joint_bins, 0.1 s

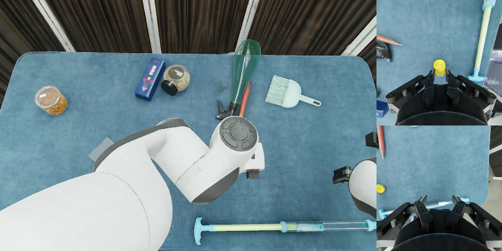R joints 0 -12 -25 -150 -7 138 -59, 387 -420 173, 0 1 -100, -7 -100 -1, 70. L joints -24 13 -15 -134 6 146 -4, 399 -80 94, -1 0 -100, -100 -10 1, 27. Camera 242 -3 844, 36 3 -93, 10 -100 1

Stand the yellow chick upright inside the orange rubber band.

128 128 128 128 128 128 128 209 130 123 128 123 126 128 131 1
